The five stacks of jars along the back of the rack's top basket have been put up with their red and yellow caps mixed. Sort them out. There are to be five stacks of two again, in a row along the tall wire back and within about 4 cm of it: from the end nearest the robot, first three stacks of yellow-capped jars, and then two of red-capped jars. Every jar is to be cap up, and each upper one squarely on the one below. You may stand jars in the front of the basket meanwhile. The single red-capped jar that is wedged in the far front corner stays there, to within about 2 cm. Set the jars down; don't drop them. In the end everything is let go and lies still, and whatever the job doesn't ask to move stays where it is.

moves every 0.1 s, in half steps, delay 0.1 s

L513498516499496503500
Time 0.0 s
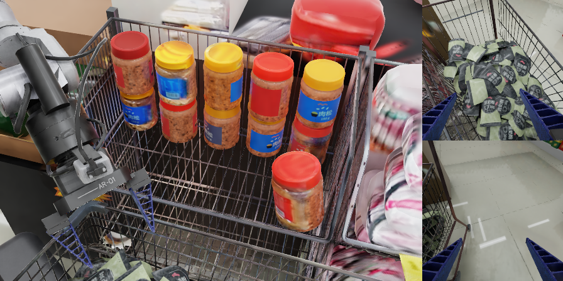C545 R426645224567556451442498418104e332612301 L469649336548559436419503442104e396584430

L526496533496492506500
L542492559498488501500
L553492576502484499500
L564490593503480501492
L573484605502478499492
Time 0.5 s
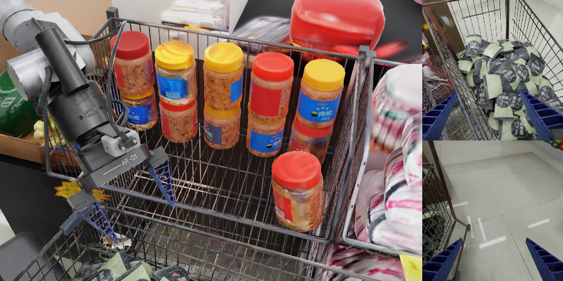C545 R426645224567556451442498418104e332612301 L480646352554559441427499432100e399578436

L575482610504476499500
L575482610504476500500
L578478607503474503500
L580474606503470503500
L581472604505468502500
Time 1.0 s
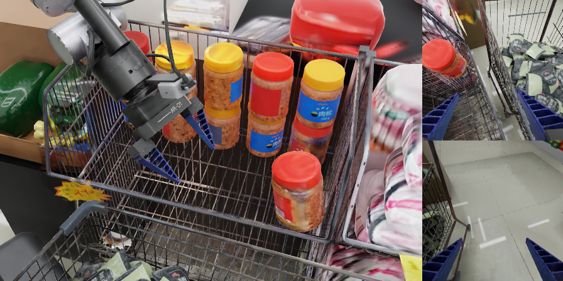C545 R426645224567556451442498418104e332612301 L500641379566562457446499416096e405570442

L582470601505466502500
L588468594503464503500
L591468591501462504500
L593466590501462504500
L591466591501460504500
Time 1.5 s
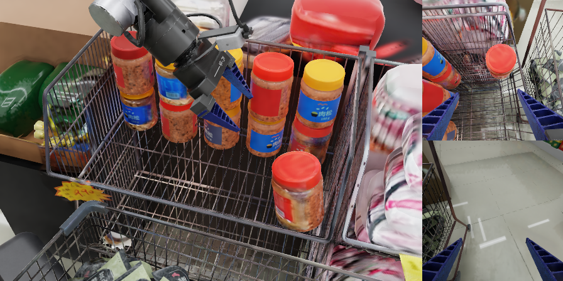C545 R426645224567556451442498418104e332612301 L522634405573566483478499403096e414572443

L592470593501460504500
L590474594501460504500
L583482592500464504500
L575490589500468504500
L559498576500474504500
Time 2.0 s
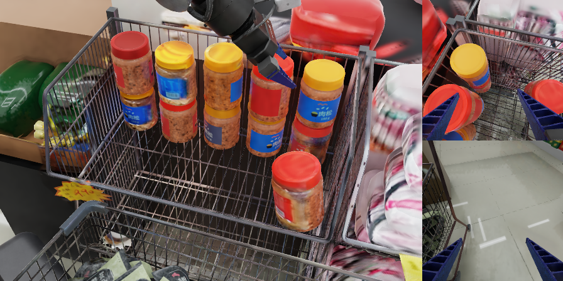C545 R426645224567556451442498418104e332612301 L544629429571570509512500401096e431574442

L547498559499480503500
L523500532501488502500
L507500508
hold
hold
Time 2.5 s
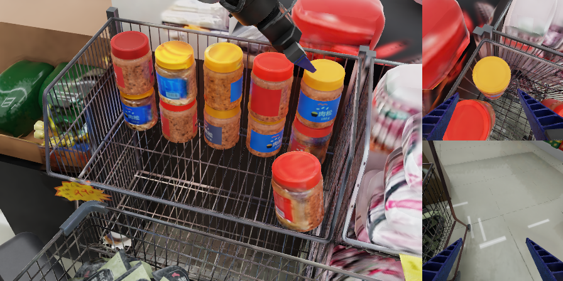C545 R426645224567556451442498418104e332612301 L550629437569571515521500402096e440575440

hold
L509518496498496501500
L519534495498490501500
L532546494498488501500
L540552497499486503500
L540544504500486500500
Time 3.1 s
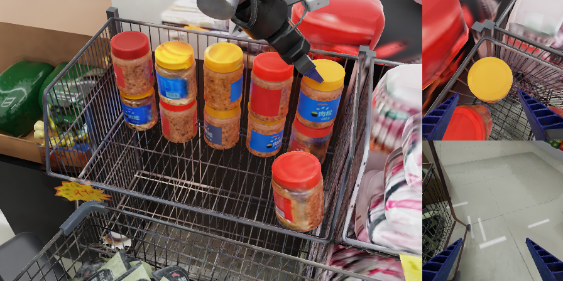C545 R426645224567556451442498418104e332612301 L555636436567571520528500404096e445578437

L538534509500488500500
L527524509500490500500
L519514505499492498500
L509508501499496498476
L504504500500500500476
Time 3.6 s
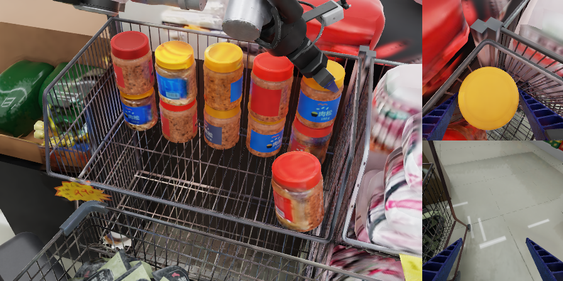C545 R426645224567556451442498418104e332612301 L563642438566570526537500407085e453582430

L500504500500500500488
L497504499500500500488
L497504499500500500488
L497504499
hold
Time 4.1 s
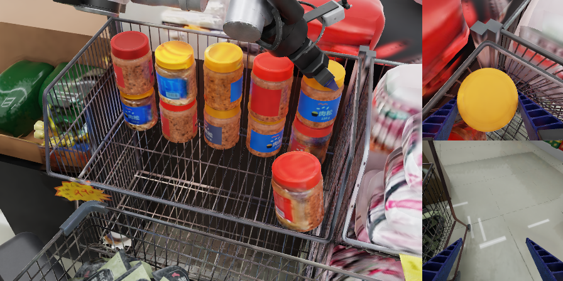C545 R426645224567556451442498418104e332612301 L563642438566570526537500407084e454582430

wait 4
L498490494
L498478488
L497476471
L498476456
L476482438500500500490
L455482429
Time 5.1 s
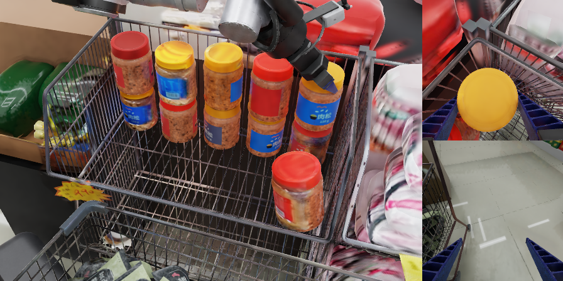C545 R426645224567556451442498418104e332612301 L560640431565571527538500408084e452583430

L440490433501498497490
L427500445501496497490
L411520453499496498490
L405532460501494497490
L394548466500492500490
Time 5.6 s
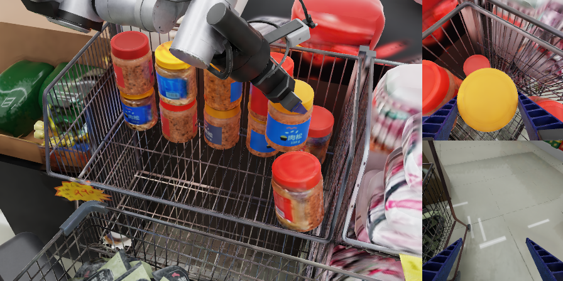C545 R426645224567556451442498418104e332612301 L540642417564571530543500410084e440590429

L393550469500492500490
L388552477500492500490
L387552480500492500490
L386552482500492500490
L388552482500492500490
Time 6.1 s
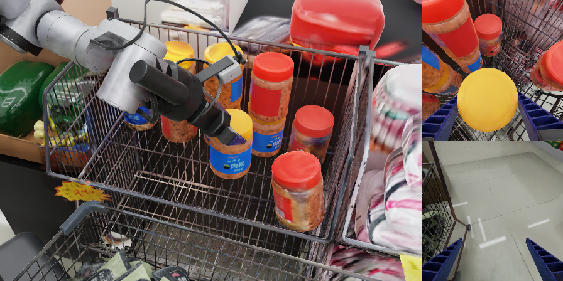C545 R426645224567556451442498418104e332612301 L510656411561571536551500414084e418597424

L400550485500492500490
L415548486500494500490e460484503
L441544493500496500490e494484517
L461538498503500501490
L485518499
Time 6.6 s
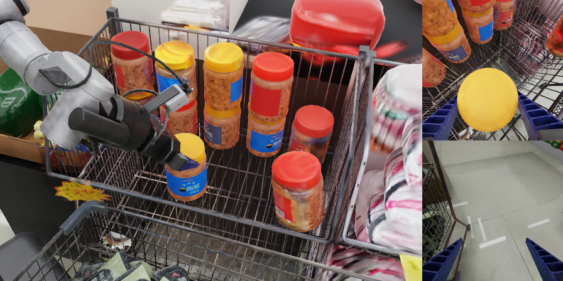C545 R426645224567556451442498418104e332612301 L489669407559571539556499417084e403596422

L496504501e508500505
L505496502e511498506
L505496502
L504498500
L505498502
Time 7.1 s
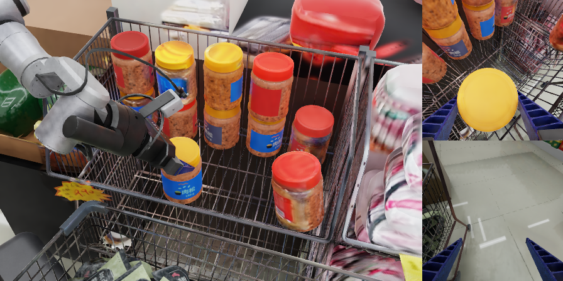C545 R426645224567556451442498418104e332612301 L487671407558571539556500417084e403596422

L505496502
L503496503
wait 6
L500504500
L500508500
L499510498e524498512
L499510496e530498516
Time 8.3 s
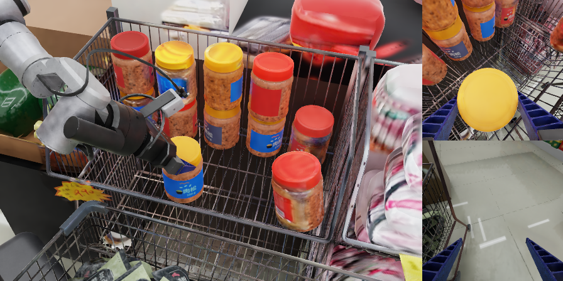C545 R426645224567556451442498418104e332612301 L488671408559570540557499418084e404596423

L499512496
L497510497
L499510496
L500500500
L500500500500500500490
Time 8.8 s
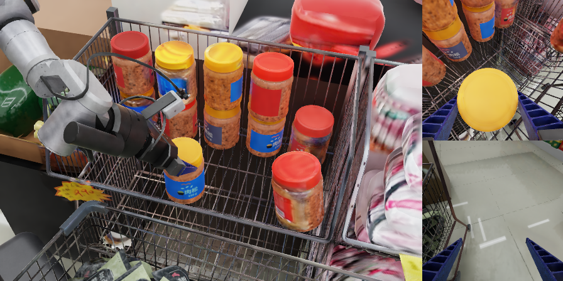C545 R426645224567556451442498418104e332612301 L488672408559570540556500417084e407595425

hold
L497504499
L496504495
L498504494
L499502496
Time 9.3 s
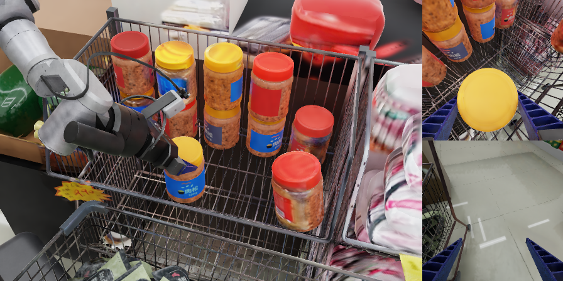C545 R426645224567556451442498418104e332612301 L488672408560570540556500417084e407595425

hold
hold
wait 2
L498500501500500500514
L498498501500500500512
L509486507500500500508
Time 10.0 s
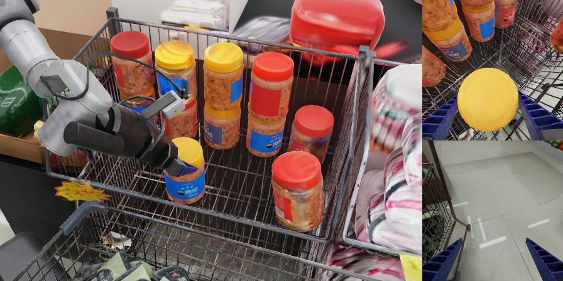C545 R426645224567556451442498418104e332612301 L488672408559570540556500417091e407595425

L520474514e524486523
L537456522500502500500e531480531
L545446523
L560428528498500501505
L570418531499502503505
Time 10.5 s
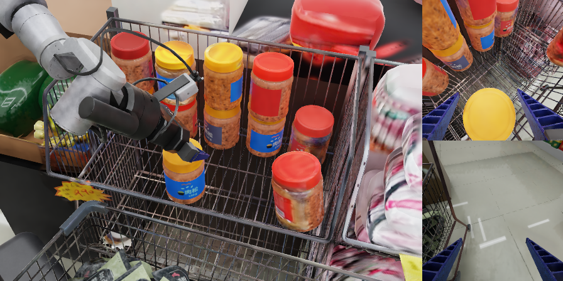C545 R426645224567556451442498418104e332612301 L496662413557572539556500417098e415590431

L583408532498502501500
L586408533
L588408534497502499500
L582414535
L571426545500500500500e540470514
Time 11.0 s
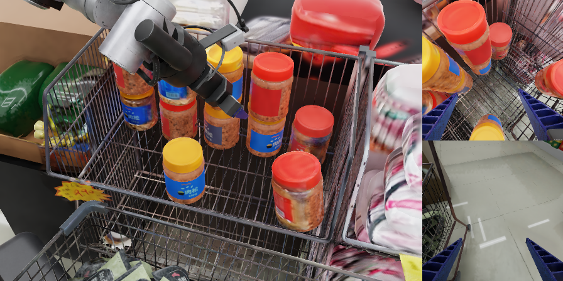C545 R426645224567556451442498418104e332612301 L514642420556575536554500416100e428582438

L557442547499502503500
L545456562
L538466575498500501500
L526478572
L522480567
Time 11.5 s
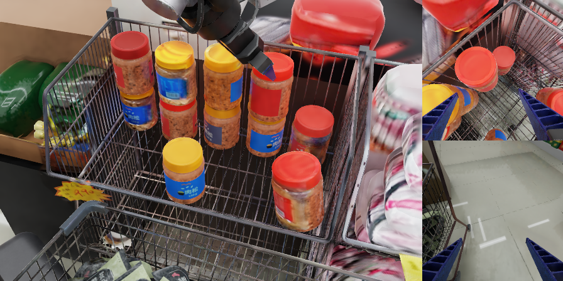C545 R426645224567556451442498418104e332612301 L527630436555577533553500415100e433574442

L510490537
L505494513
L504496499
L504496499
L504496499
L504496499
hold
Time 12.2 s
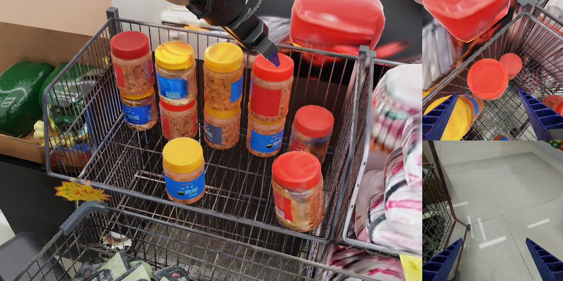C545 R426645224567556451442498418104e332612301 L529629441555577534553500415100e432572443

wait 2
L509512507
L516526513
L519540516
L522548517
L519544516
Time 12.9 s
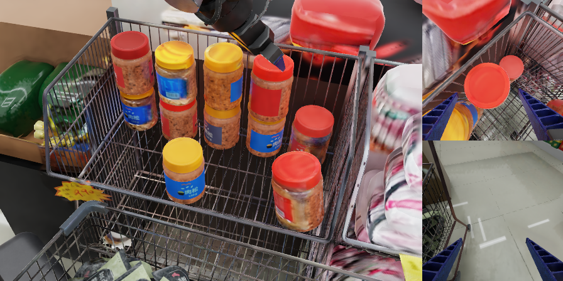C545 R426645224567556451442498418104e332612301 L533635444555576534553499415100e434574442

L516538513
L512526508
L507516506
L503508503501500502472
L501506502501500502472
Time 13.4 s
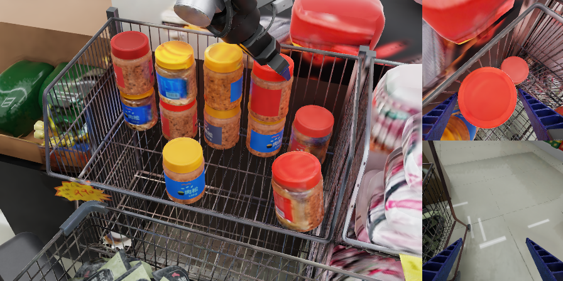C545 R426645224567556451442498418104e332612301 L536641446555577534553500415094e437576440

L500504500500502500484
L497504499500502500484
L496504500501500502484
L496504500
L496504501
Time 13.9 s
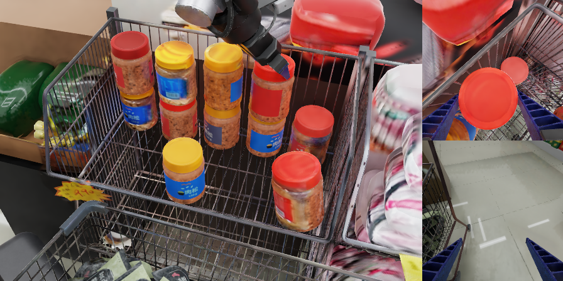C545 R426645224567556451442498418104e332612301 L537641446555577534552500415089e438576440

L496504501
L498504501
L498504501
L500490500
L503478497
L527472487500498500490
L551472478
L569480469499498496490
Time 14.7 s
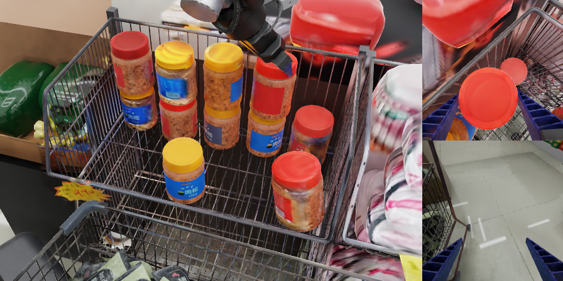C545 R426645224567556451442498418104e332612301 L541637443553577534553501415089e443575439

L578488468499496498490
L582492473499496498490
L577498483
L560506494502498499490
L546512497501496497490
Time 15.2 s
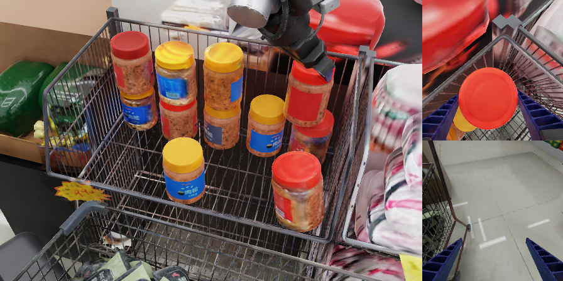C545 R426645224567556451442498418104e332612301 L557638438552577535556500417089e458575432

L525506499
L510496498
L506492500
L506492500
L506492500
L506492500
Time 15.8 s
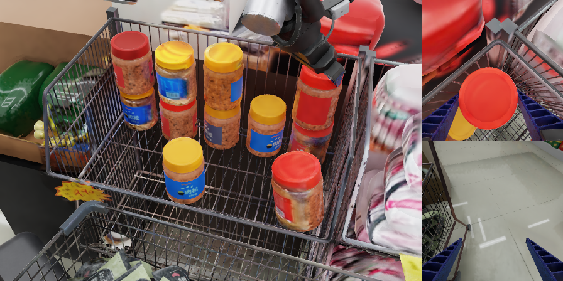C545 R426645224567556451442498418104e332612301 L561639438552577536557500418089e463576428

L504494500
L503496501
hold
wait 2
L502504499
L502508499
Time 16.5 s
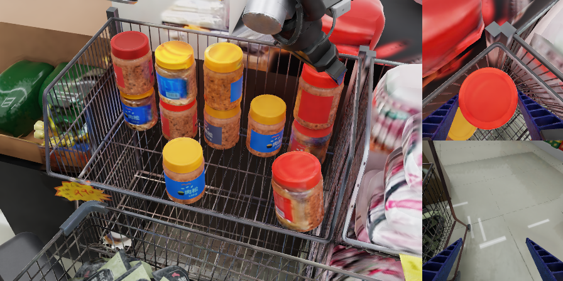C545 R426645224567556451442498418104e332612301 L562639438553577537557500418089e463576428

L499512498
L497514499
L497514499
L499514498
L499512498
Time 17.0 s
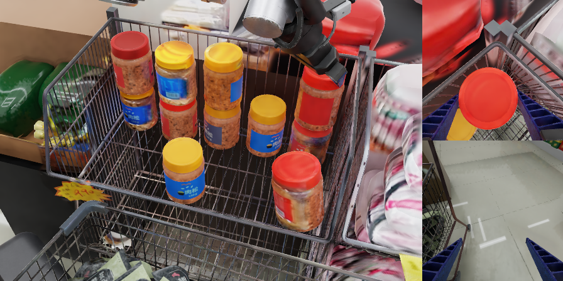C545 R426645224567556451442498418104e332612301 L562641438553576537557500418089e463576428

L497512499
L497512499
L497514499
L497512499
L496512500
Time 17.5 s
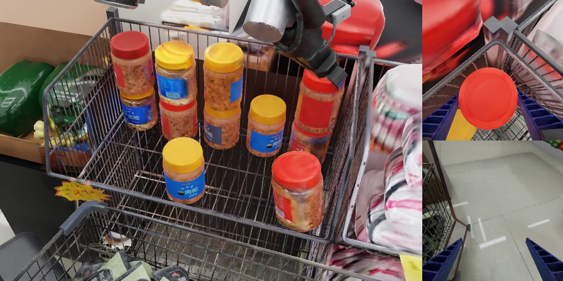C545 R426645224567556451442498418104e332612301 L562642438553576537557500418089e463577427

L497512499
L497514499
L497514497
L497512497
L495516498
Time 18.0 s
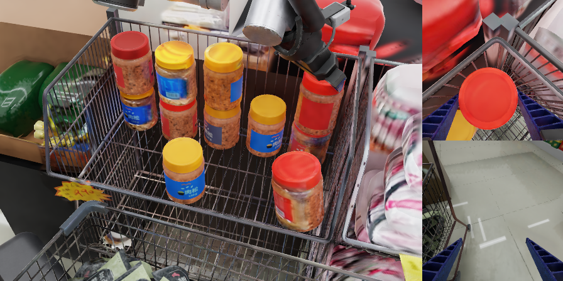C545 R426645224567556451442498418104e332612301 L562644438554576537557500418089e463578426

L500500500500500500490
L500500500
hold
hold
hold
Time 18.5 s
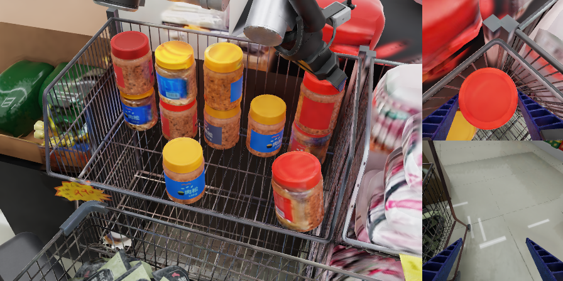C545 R426645224567556451442498418104e332612301 L563644438554576537557500418089e463578426

hold
L499500498500500500515
L499500498500500500515
L483502489502496499511
L468506478502490499500
L449518464502484499500
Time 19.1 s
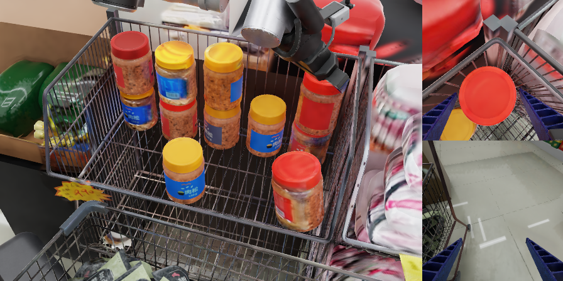C545 R426645224567556451442498418104e332612301 L560643436553575540560500420102e462580426

L442522456503478497500
L439534459503476497491
L444538466503472497491
L449540479505472496495
L454540488505474496500
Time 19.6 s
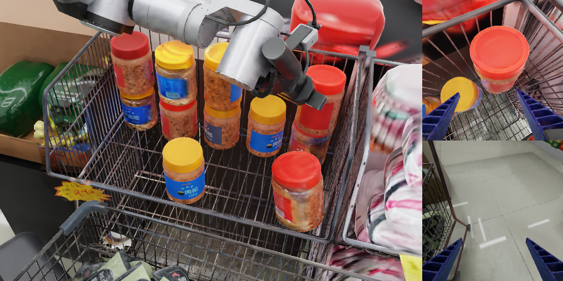C545 R426645224567556451442498418104e332612301 L547650429545571554577500436094e459588421

L452542499506470498500
L453544506506466498500
L458544512506466498500
L460544518507468497500
L468536517506474500500
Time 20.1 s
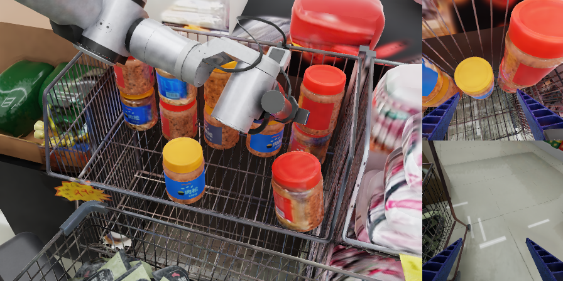C545 R426645224567556451442498418104e332612301 L536660431530566569592499461094e459595412

L473530513504478500500
L486514508502488499500
L492508501
L496504500
L496504500
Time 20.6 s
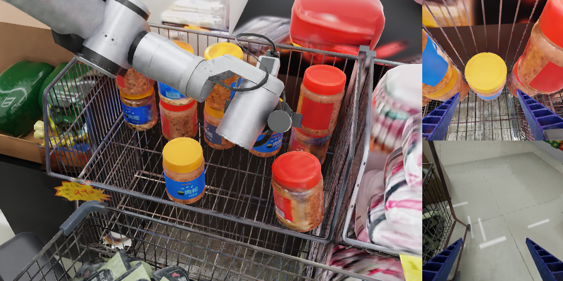C545 R426645224567556451442498418104e332612301 L532664433522564574596499472094e460597407

L496502501
L496502501
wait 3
L501512513
L503524525
L504530539
L510528543
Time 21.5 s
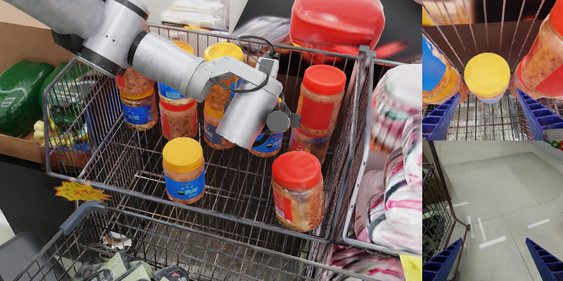C545 R426645224567556451442498418104e332612301 L532669438522565573596500472094e461597407

L513518544501498502500
L511512539
L508506527
L505504519502498499500
L508500510502498499478
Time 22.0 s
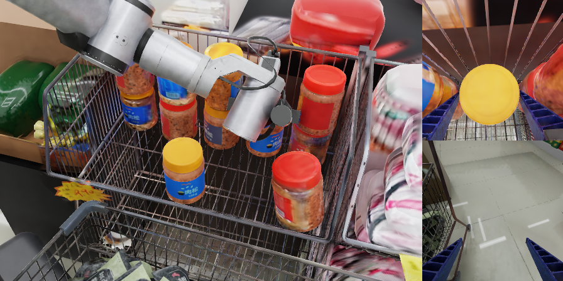C545 R426645224567556451442498418104e332612301 L534673446520565573596501473094e463595406

L506498504502500499478
L503498503502500499489
L503496503501500497488
L503496501499500498488
hold
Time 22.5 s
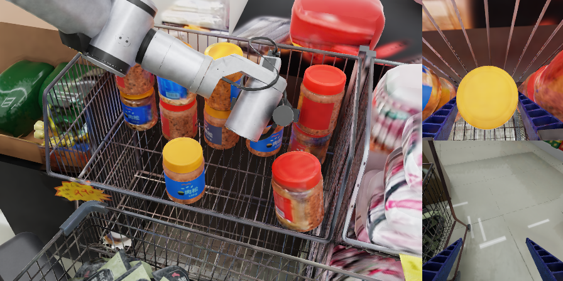C545 R426645224567556451442498418104e332612301 L534673447520564574596500474084e464595405

hold
hold
L501488497500502500490
L499478492500504500490
L495480472500508500490
L491486454499510498490
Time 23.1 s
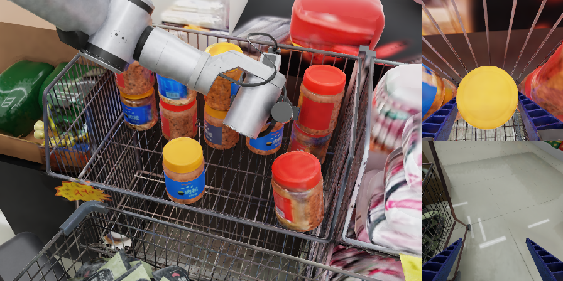C545 R426645224567556451442498418104e332612301 L534669445522564574596500471084e460596409

L478490431499520498490
L467488421500530500490
L461490416500538500490
L458492420500542500490
L457498422499544503490
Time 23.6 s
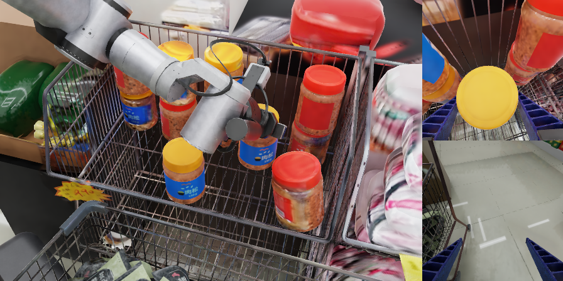C545 R426645224567556451442498418104e332612301 L527666427539564567586500450084e450598415

L460502425498546501490
L463506426498544501490
L460512430499542503490
L466512436500538500490
L468514446500534500490
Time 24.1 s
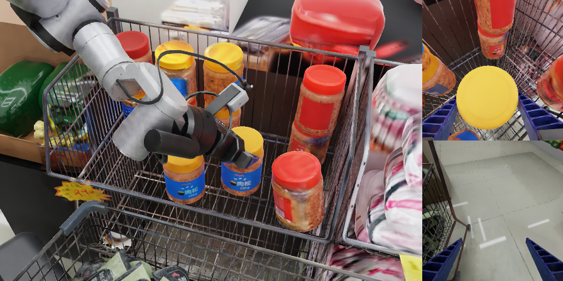C545 R426645224567556451442498418104e332612301 L518667409561564546560500420084e438597423

L477516457498526501490
L482516470501520502490
L492508484500510500490
L496502495e489504498
hold
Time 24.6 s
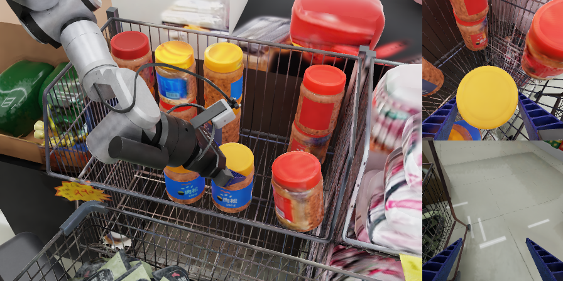C545 R426645224567556451442498418104e332612301 L514670401568564535545500411084e434595426

hold
hold
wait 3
L499504498
L499508498
L499508498
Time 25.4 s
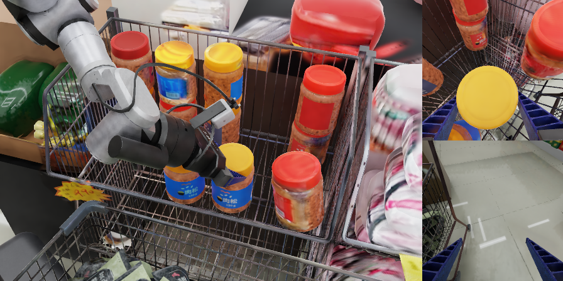C545 R426645224567556451442498418104e332612301 L514671401569564535545500411084e433596426

L499510496
L499510496
L499508496
L499508498
L499508498
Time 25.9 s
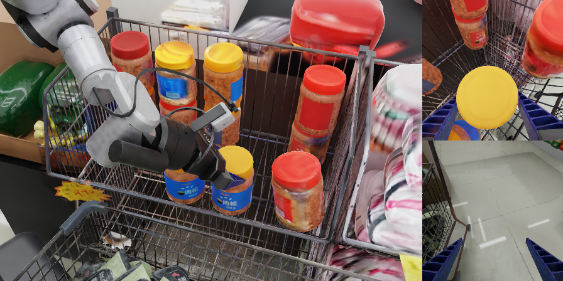C545 R426645224567556451442498418104e332612301 L514673401569564535545500411084e433597425

L499508498
L499508496
L499510496
L500500500
L500500500500500500490
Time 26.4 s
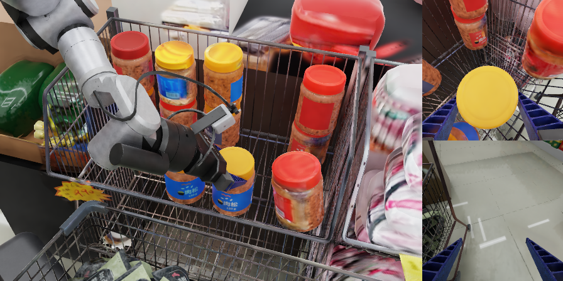C545 R426645224567556451442498418104e332612301 L515673401569563535545500411084e433597424

hold
hold
hold
hold
L499500498500500500514
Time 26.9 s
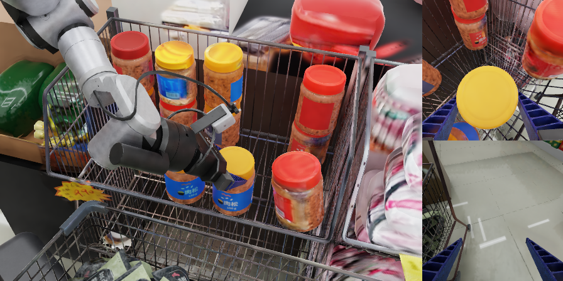C545 R426645224567556451442498418104e332612301 L515673401569563535545500411084e433597424

L500500500500500500507
L497484499499496503500
L497470499498494505500
L501454502496494506500
L498446505496492506500
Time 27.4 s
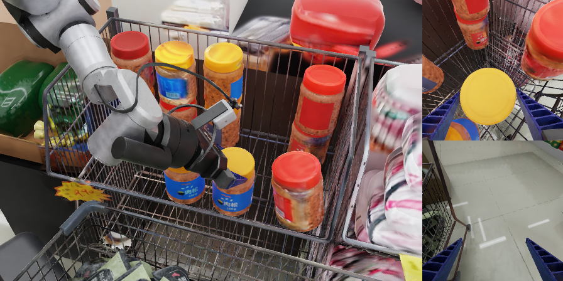C545 R426645224567556451442498418104e332612301 L514669401566566536548500412091e434596425

L491434516493488509505
L482426526491484514505
L470418550491474514500
L460416567488468513500e477474528
L454422580489464511500e466474528
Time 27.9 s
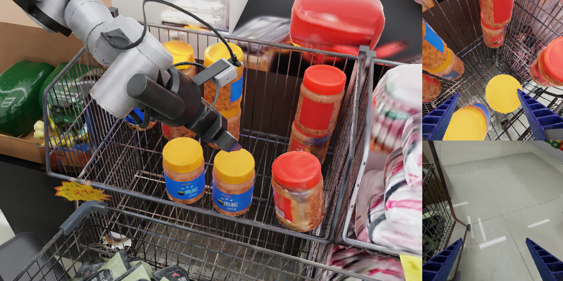C545 R426645224567556451442498418104e332612301 L506650410548578541565501424095e433590432

L450432586490460508500
L448442587493458505500
L448450587498456501500
L443460586501456497500e473448536
L440466588501456497500e476422548
